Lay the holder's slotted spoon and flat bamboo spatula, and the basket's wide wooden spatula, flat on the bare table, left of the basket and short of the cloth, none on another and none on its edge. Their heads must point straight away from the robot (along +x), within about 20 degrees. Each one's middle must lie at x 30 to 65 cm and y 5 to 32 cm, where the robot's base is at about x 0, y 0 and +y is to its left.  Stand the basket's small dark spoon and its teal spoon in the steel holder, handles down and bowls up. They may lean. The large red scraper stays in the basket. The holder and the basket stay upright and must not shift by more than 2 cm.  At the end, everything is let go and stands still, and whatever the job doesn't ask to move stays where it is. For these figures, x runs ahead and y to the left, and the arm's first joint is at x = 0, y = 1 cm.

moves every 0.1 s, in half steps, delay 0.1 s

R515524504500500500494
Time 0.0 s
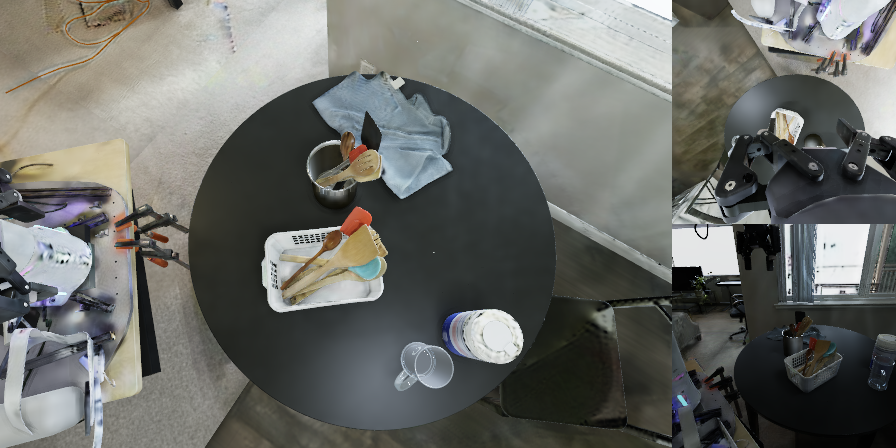C573 R420591268496600497463501593087e306538276

R531546506500500497494
R556588512500498497484
R573620516498498496488
R584644519498498496481
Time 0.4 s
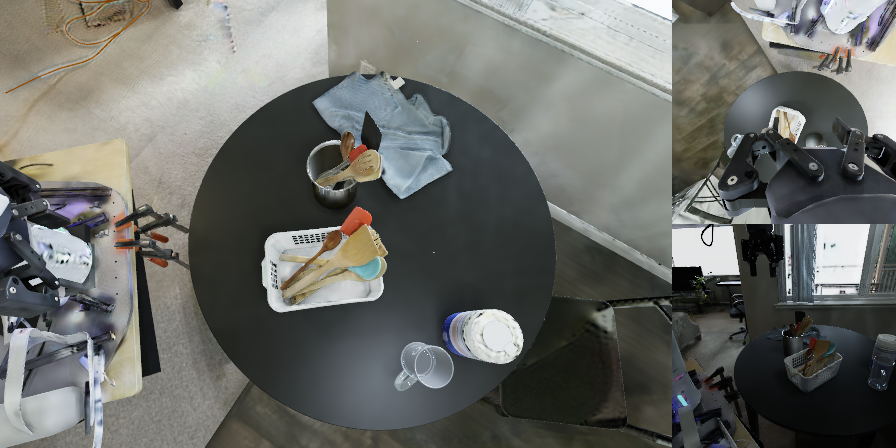C573 R426600269497600496461503592069e310536277

R590652521500500497489
R590652521501500496482
R593650520501500496491
R593648520501500496485
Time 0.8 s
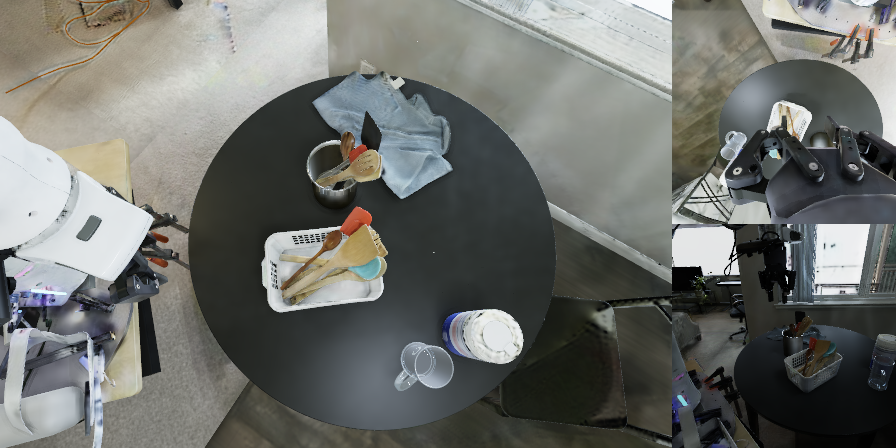C573 R440622271500600495460505591050e323532278

R593648523501502496493
R593648523501502496491
R594648522501502496495
R595650520499502494494
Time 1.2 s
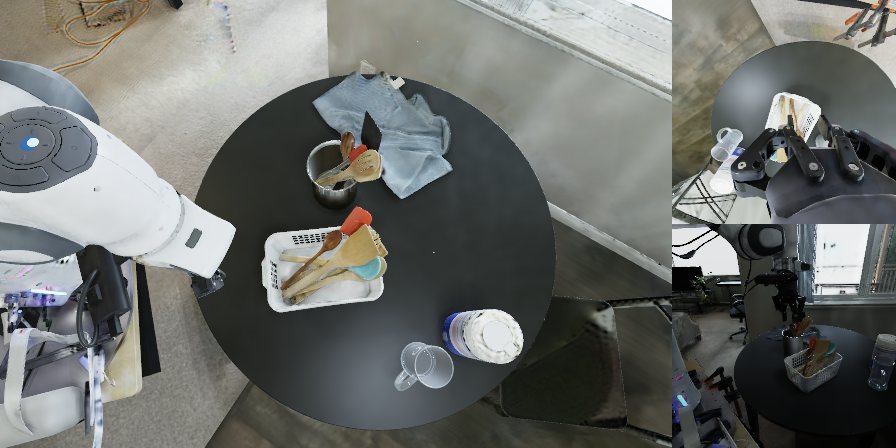C573 R453644274503600494459506591038e342531281

R598648520499500494500
R602646518
R606646516499498494500
R610644514
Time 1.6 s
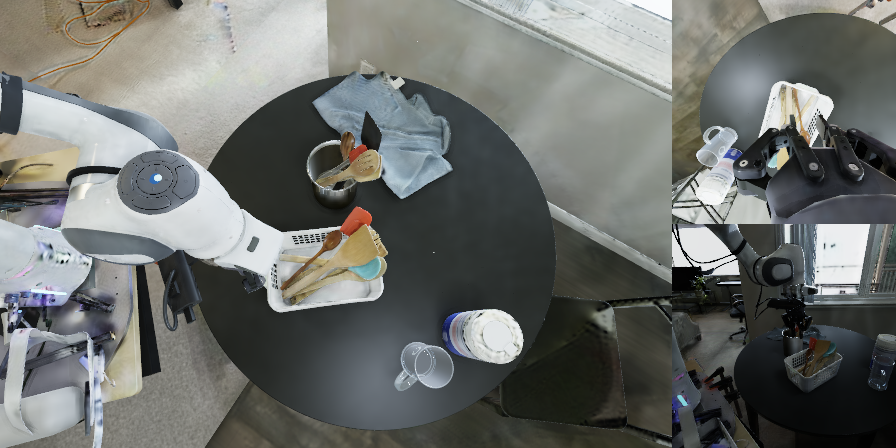C573 R465665278505600494460507591036e365535287

R610646514498496496500
R595624514
R583604513498498496500
R558564506
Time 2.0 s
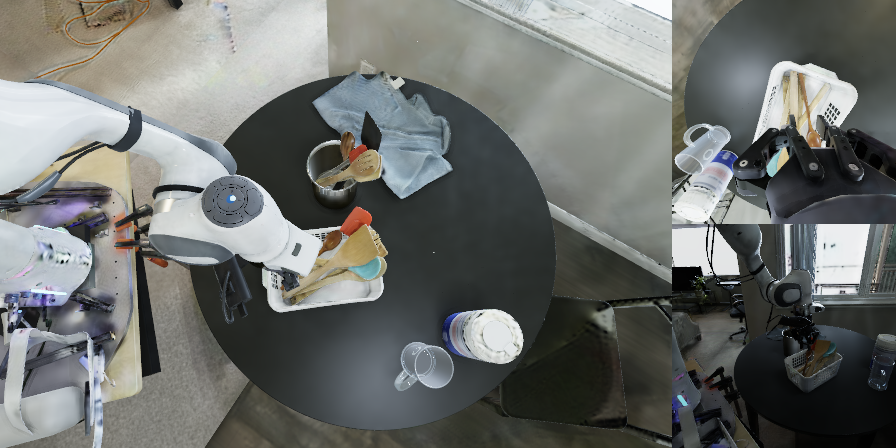C573 R477685280507600493459509591036e384543292

R539530502
R523506500
R514494501
R510492500
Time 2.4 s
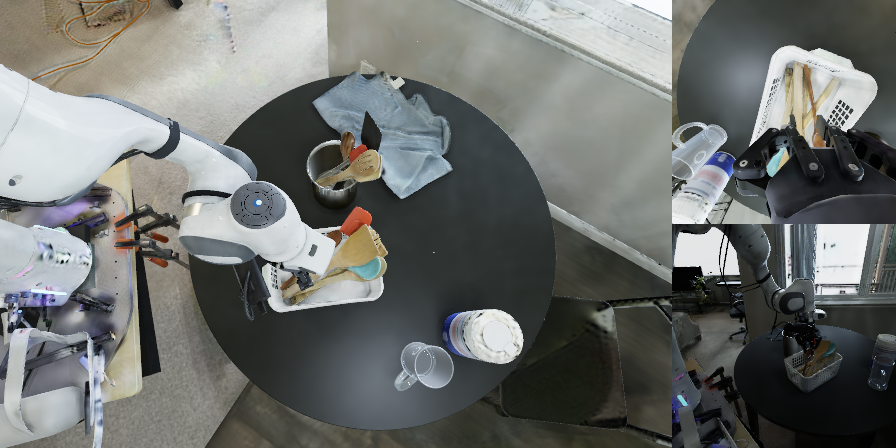C573 R481690280507599492459510591036e390548294

R504494501
hold
hold
hold
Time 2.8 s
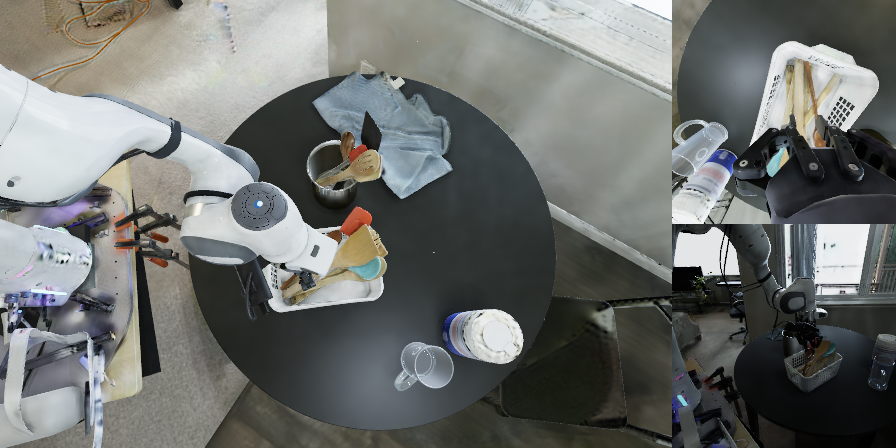C573 R482689280508599493459510591036e390548293

hold
hold
R500522500
R504544498
R510578497
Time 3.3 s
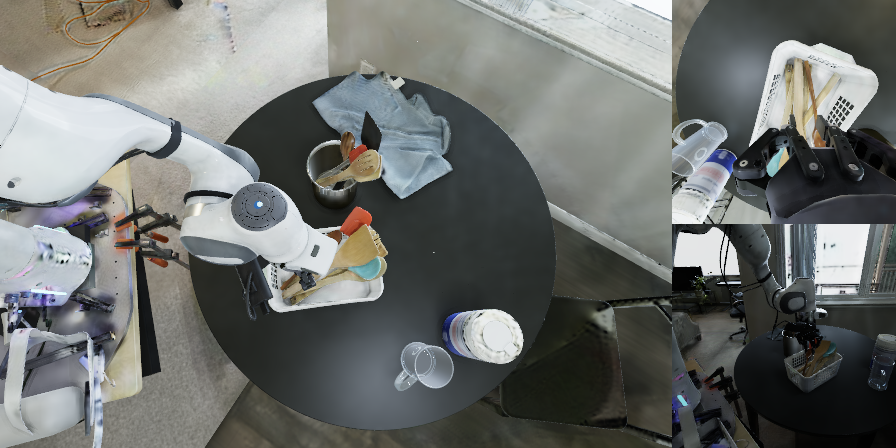C573 R482690280508599494459509591036e392549293

R514606495499502502500
R518618493
R523618493
R523602493
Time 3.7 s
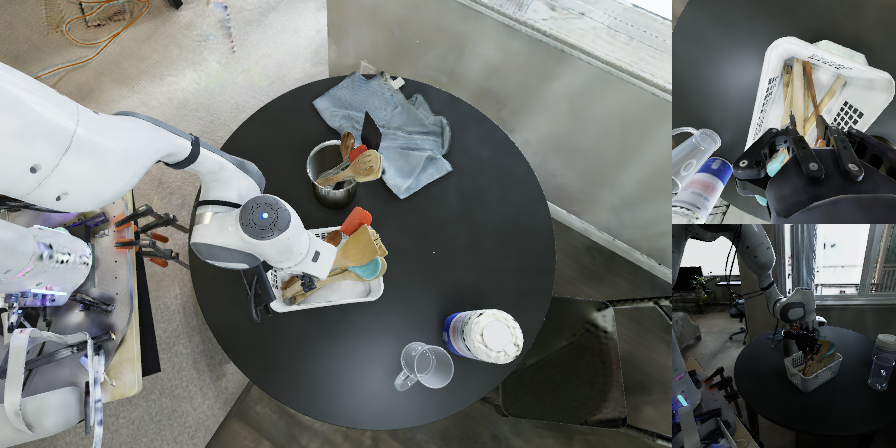C573 R482703280508599494460509591036e398555293

R523586493
R519566495
R516552495
R514534495
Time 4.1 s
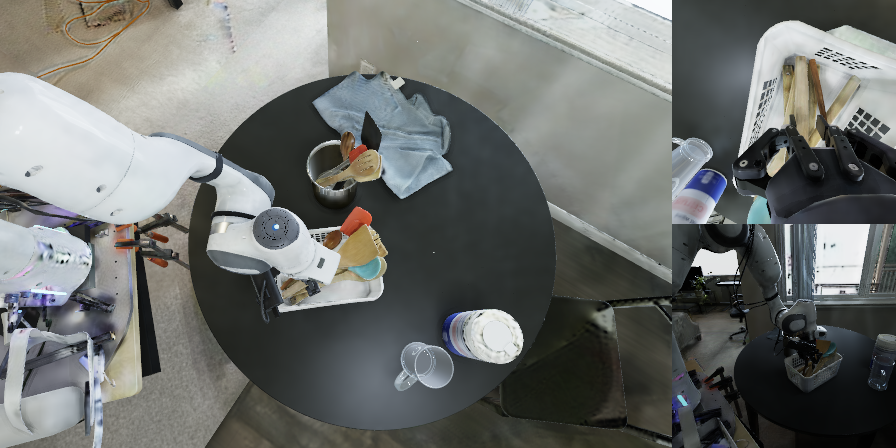C573 R484713279508599493460509591036e404562293

R512522497
R510514497
R508512499
R506512499
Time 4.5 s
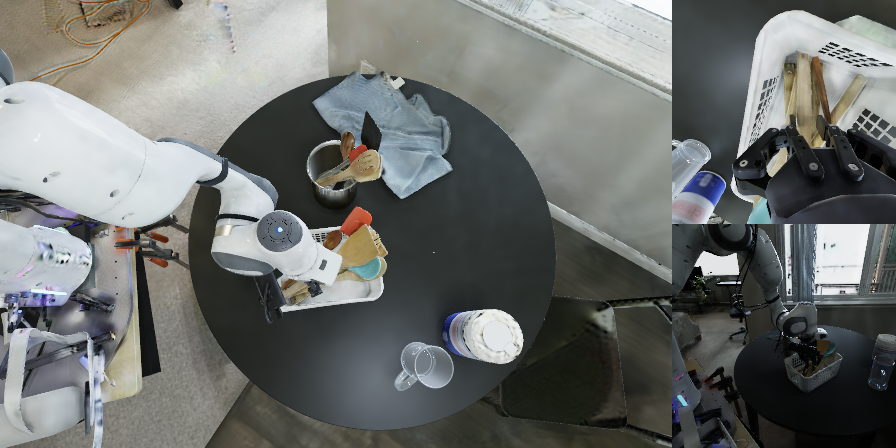C573 R484715279508599493460509591036e406564293

R503512500
R503512500
R503510500
R503506500
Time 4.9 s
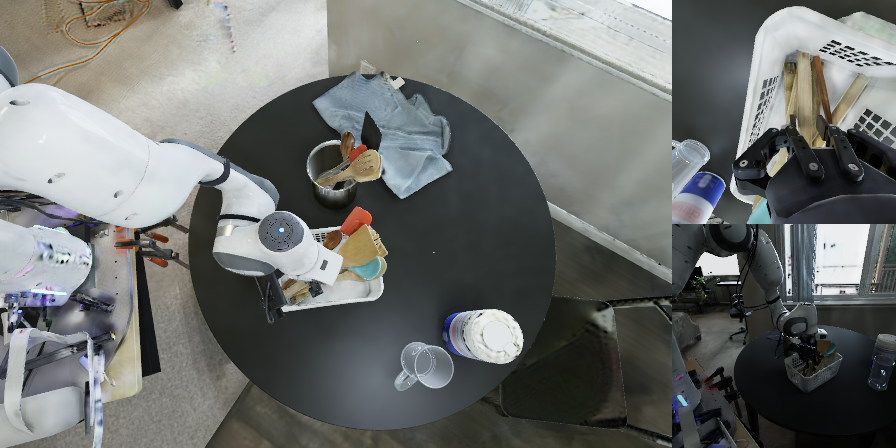C573 R485716279508599493460509591036e406565293

hold
hold
hold
hold
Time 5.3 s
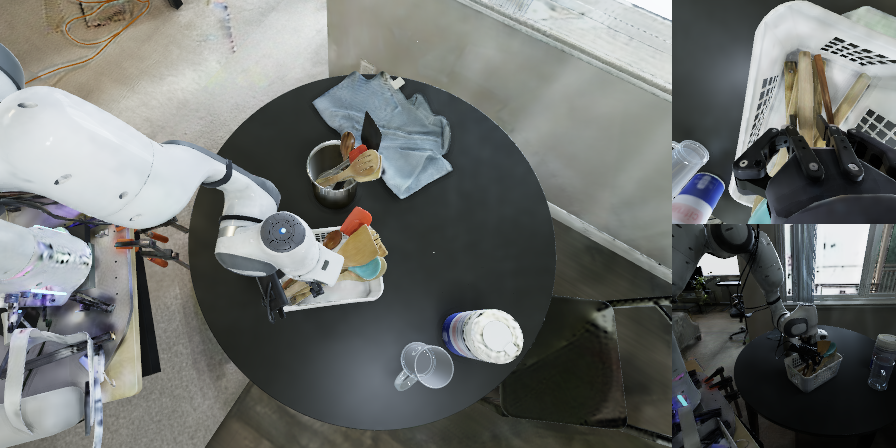C573 R485716279508599493460509591036e407566293

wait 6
R497498500498502499464
R497498500498502499464
R497498500500502500468
R496498499500500500478
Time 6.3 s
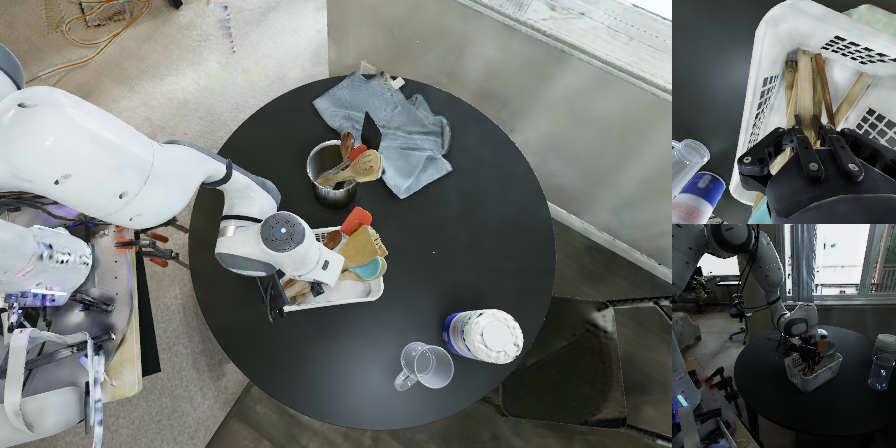C573 R485716279508599493460510591022e407566294

R496498499500500500478
R496498499500500500478
R496498499
R496498499
R496498499
R496498499
R502480504
R508460506
R511434508497502508490
R513412510495504514490
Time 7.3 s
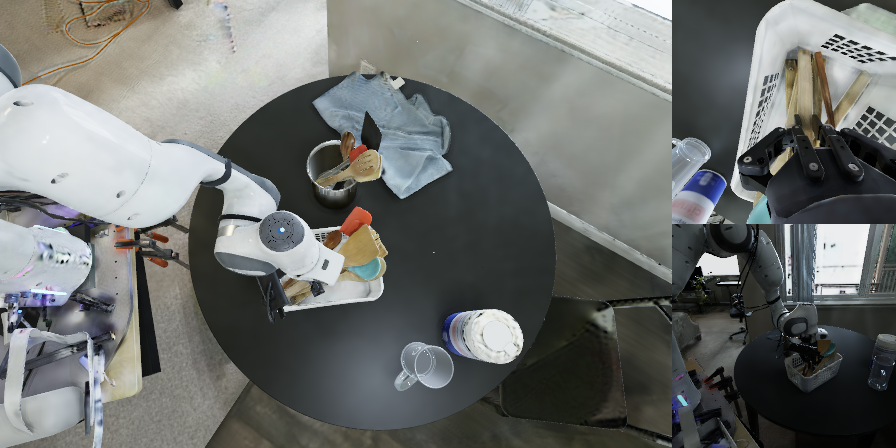C573 R486714280509599493460510591022e405564294

R511380508491508526490
R515356507486510535490
R517364501486510535490
R520380497485508529490
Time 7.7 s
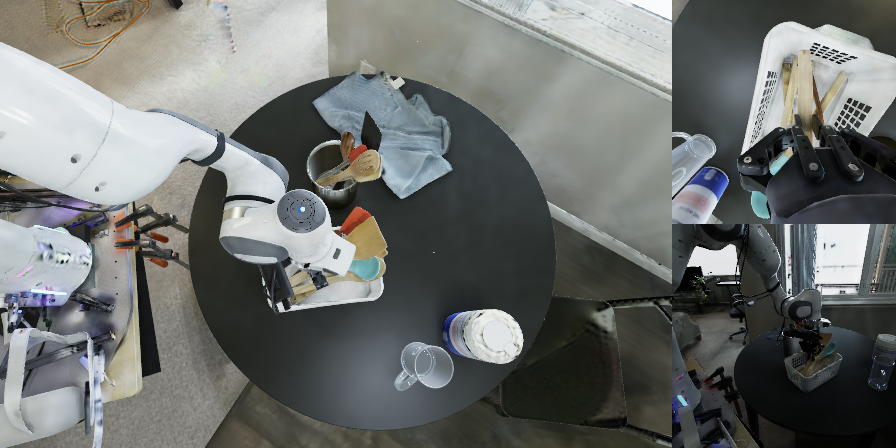C573 R486696282494599491461506592022e400558296

R516428489487506520490
R512468484489504512490
R511492483490502507490
R508502483491502506490
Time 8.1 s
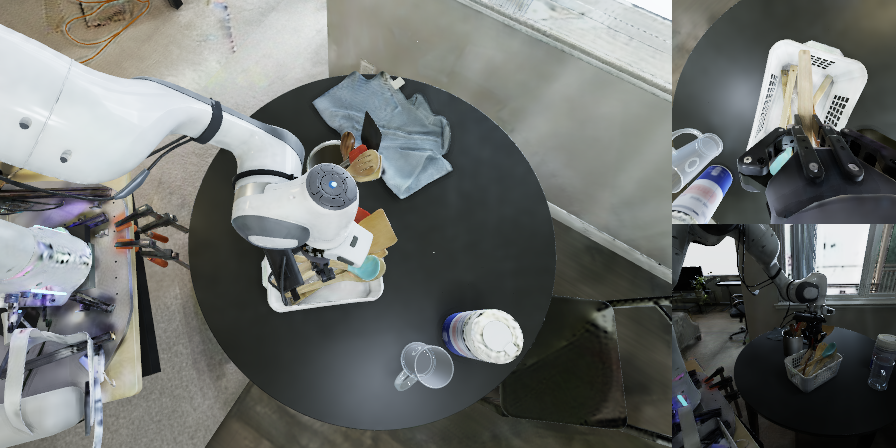C573 R487687283487599489463505593022e398555297

R511502486492502504490
R513502487490502503490
R514502488493502502490
R512502494
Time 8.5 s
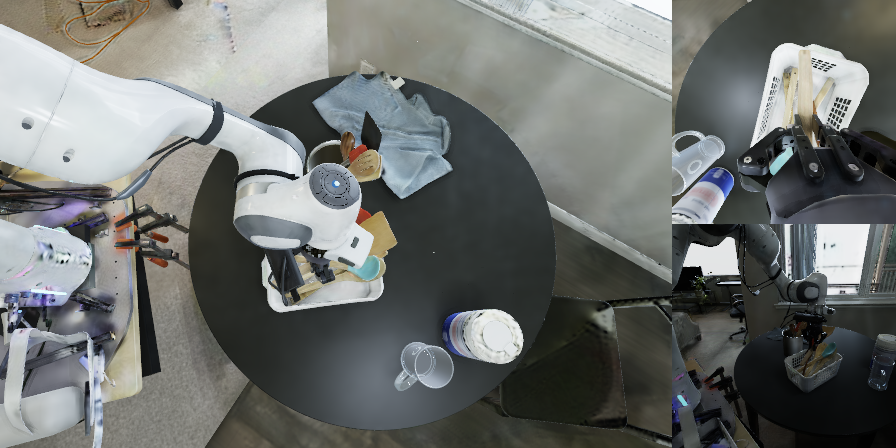C573 R487687281486598486463507593022e399556297

R508502496
R504500498
hold
hold
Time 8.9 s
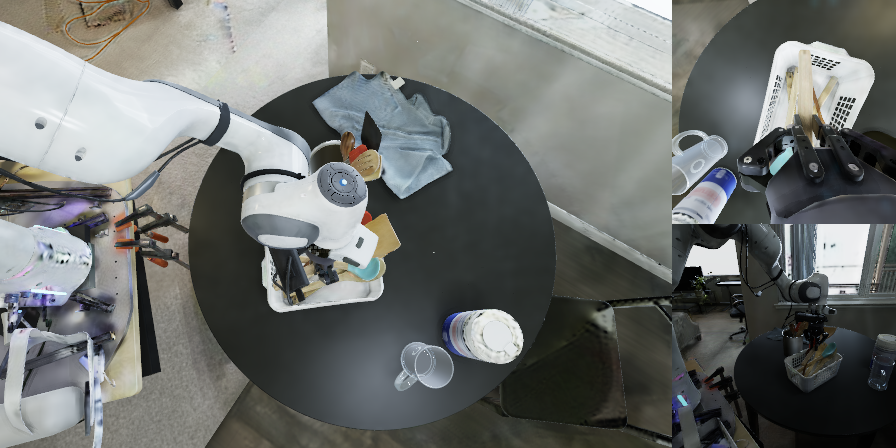C573 R489687281485598485463508593022e400557298

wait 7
R473502512500500503490
R449508524502502504490
R406516544504504508490
R371518557506506512490
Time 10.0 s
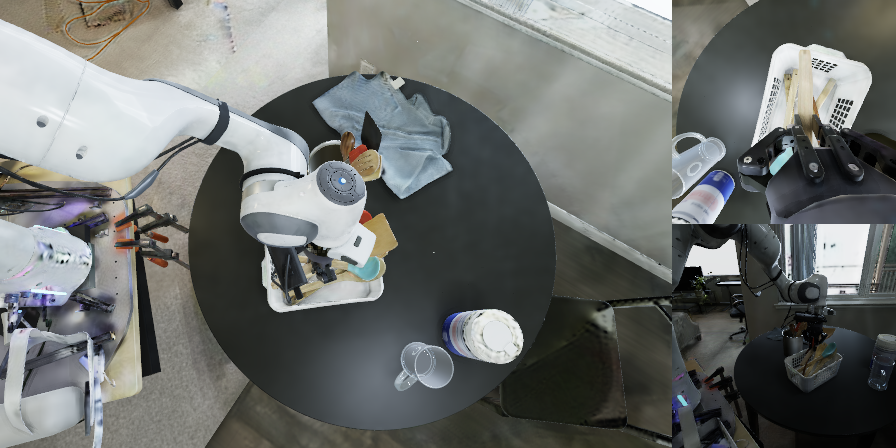C573 R485689283482597485464508593022e398556299

R348520570507508513490
R338518577510508513490
R340524584512510511490
R345532588512510511490
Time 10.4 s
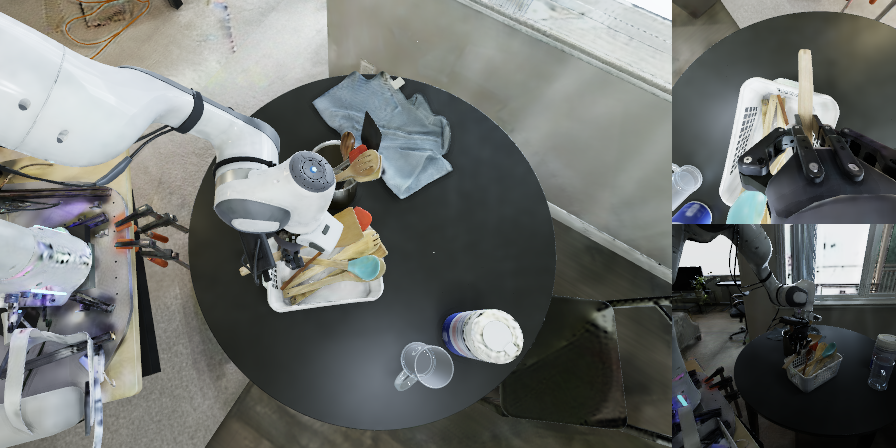C573 R463694293472595487466503594022e394552301

R354544592512512511490
R364556595513512513490
R378570601513512513490
R391580603510512513490
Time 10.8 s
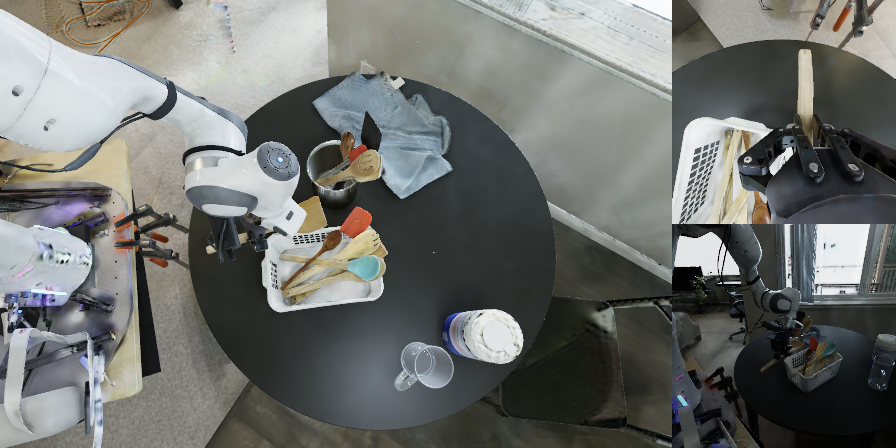C573 R442701306463592493470496595022e391551304

R405590601510512513490
R412600602510512513490
R448610581508510509490
R479614560505510506490
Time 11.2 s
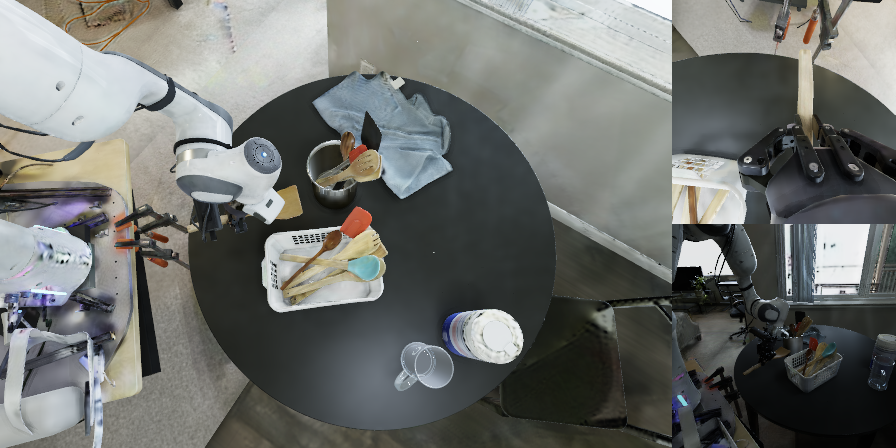C573 R427713320455589498474490596022e394555308

R509602537503508502490
R529588525503506500490
R531570519504506498490
R524556518505506496490
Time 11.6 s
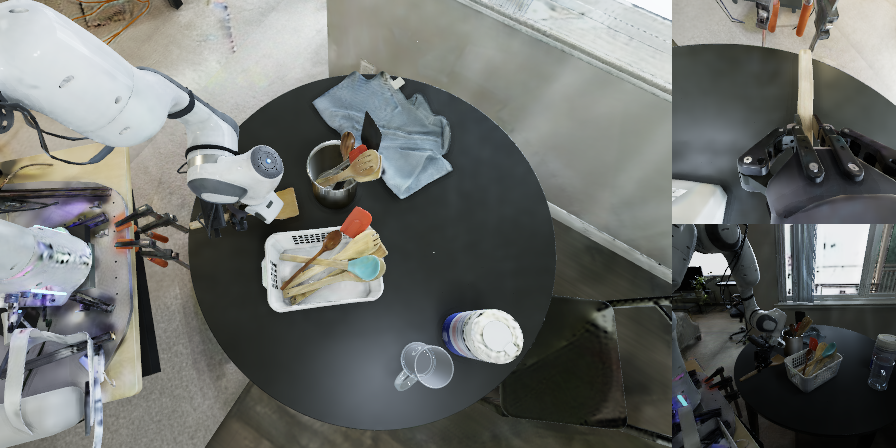C573 R426725323453588497476490596021e400564312

R518538516505506496490
R513526515505506496490
R512516517507504498490
R511512516507504498490
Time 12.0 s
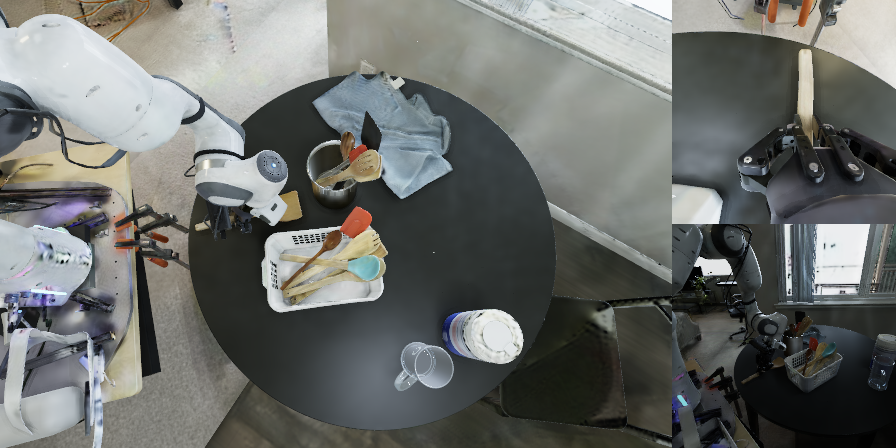C573 R427729323453588497476490597021e403567313

R511510516507504498490
R509510514507504498490
R507510510506504499490
R505508506
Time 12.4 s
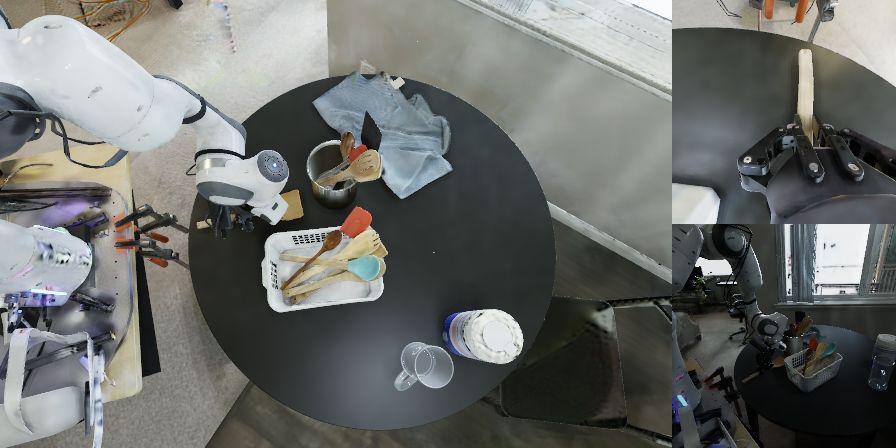C573 R428729325454589499478489597021e403568312

R503506502
hold
hold
hold
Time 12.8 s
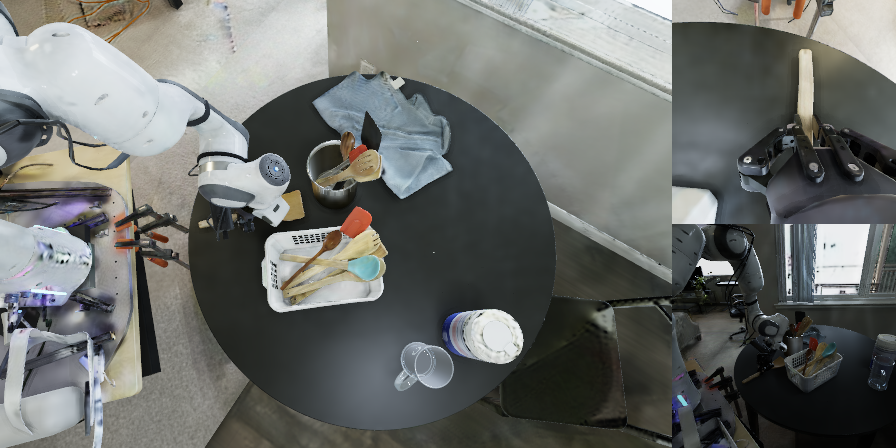C573 R429730325454589501478488597021e404569312

hold
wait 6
R498498499498500499515
R498498499498500499515
R498498499498500499515
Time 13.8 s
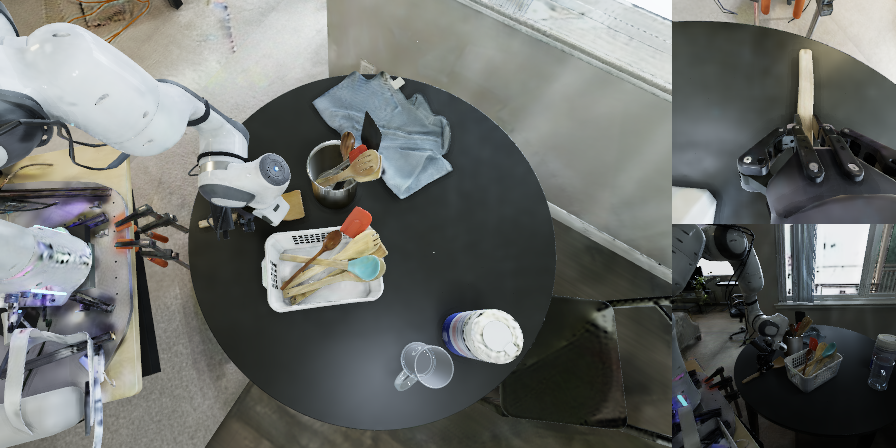C573 R429730325454589501478487597029e404569312

R498498499498500499507
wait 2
R497498498
R497498498
R498498496
R498496496
R498496496
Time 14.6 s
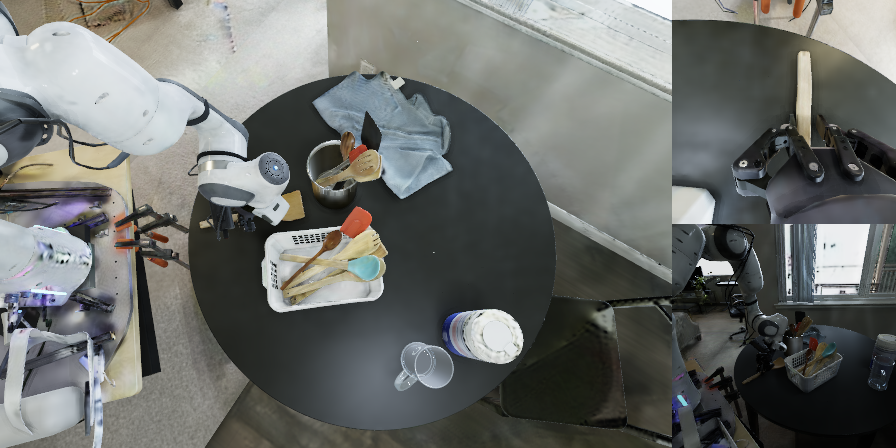C573 R429730325454589501478488597036e404568312

R491470496
R484442495
R500410500502504491500
R519384505503506482500
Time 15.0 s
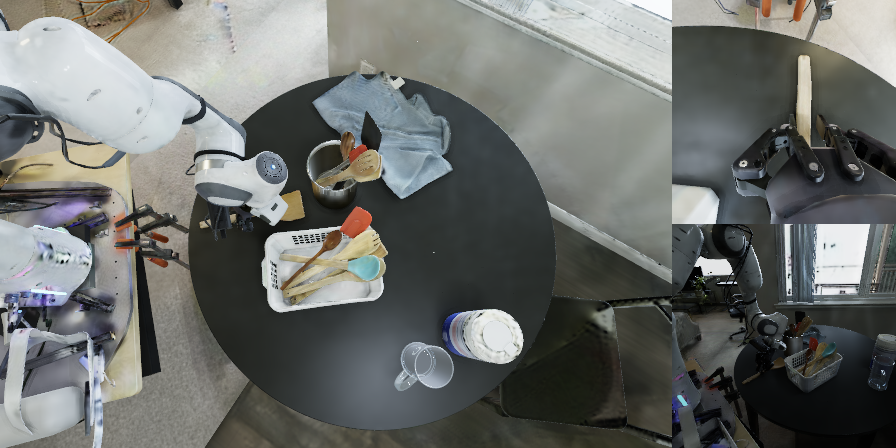C573 R428726325455589501478488597036e401564311

R565380514505514464500
R601386522509518449500
R624394529509522442500
R631404530511522440500
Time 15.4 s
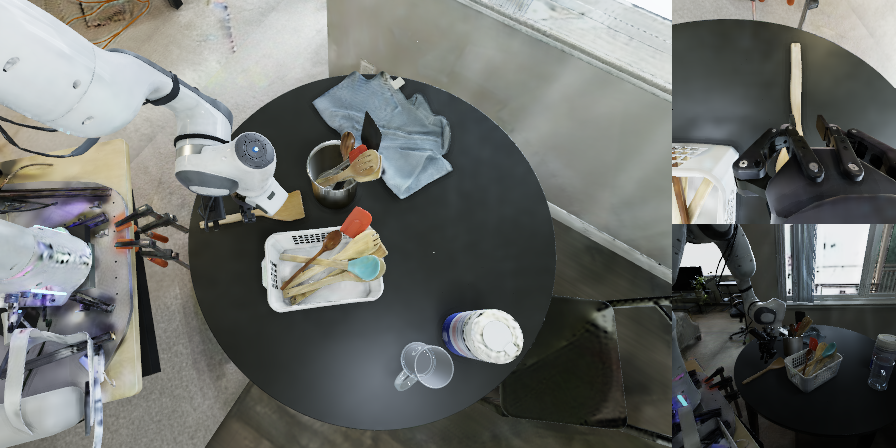C573 R442710328477597507483489598036e392553308

R635410530509524439500
R640414531509524439500
R640416534511524440500
R642418535511522440500
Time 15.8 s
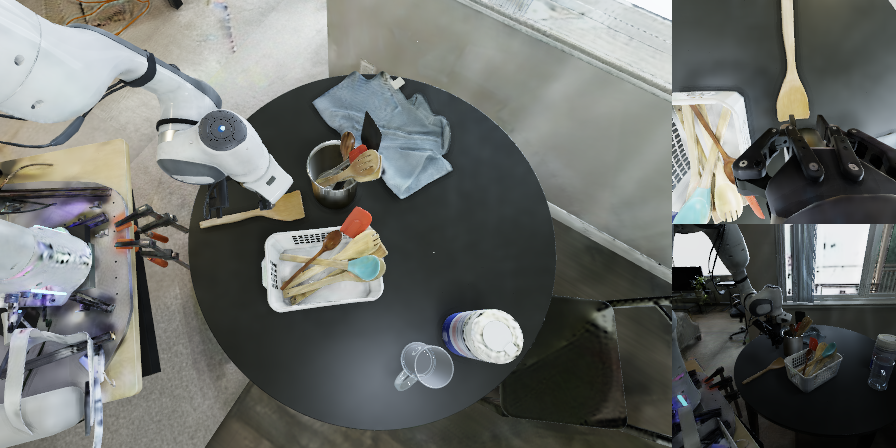C573 R465696333512598512492489599036e386548307

R640420537511522440500
R642422538511522440500
R625436537510518450500
R609456535510516460500
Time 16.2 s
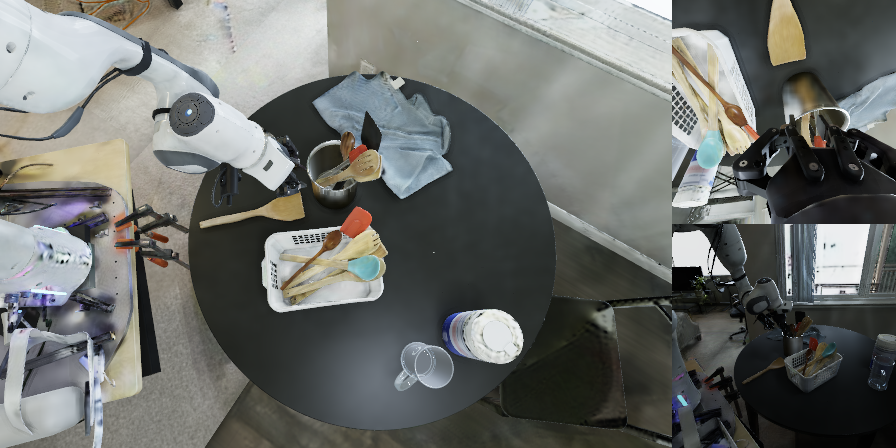C573 R484682336545588513499486599036e385548307

R575486527507510478500
R551506519503506490500
R533516513
R526518512
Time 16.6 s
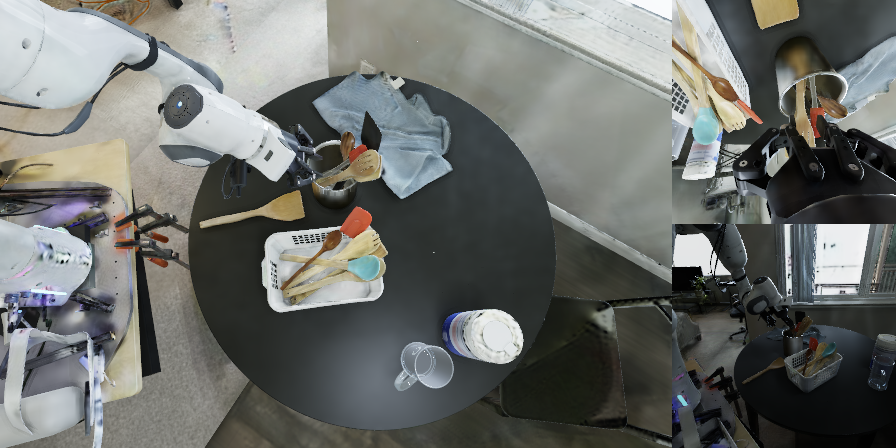C573 R491678339554583513502483599036e387549309

R523516510
R521516509
R518516506
R514512505
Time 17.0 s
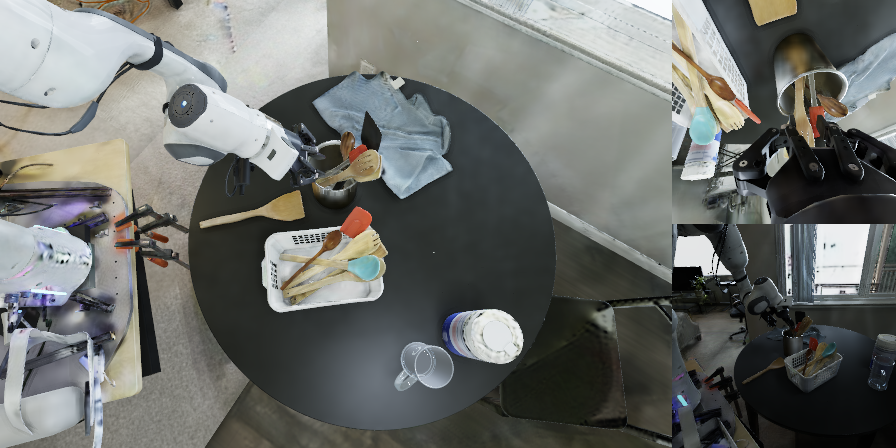C573 R493680340554583513502483599036e388550310

R508508503
hold
hold
R496496499
